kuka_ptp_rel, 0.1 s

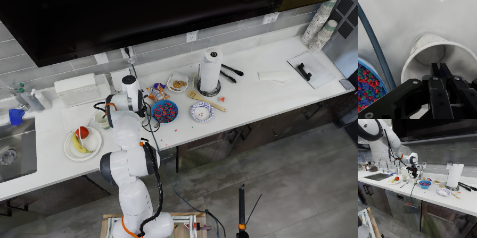R joints 8 23 0 -100 1 125 19, 652 97 106, 0 2 -100, 21 98 2, 7. Camera -52 -147 1360, 47 -1 -88, -1 -100 0

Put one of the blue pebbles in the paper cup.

PTP_REL {A1 -0.01, A2 0.25, A3 -0.01, A4 -0.13, A5 0.01, A6 0.40, A7 -0.03}
GRIP(0.0)
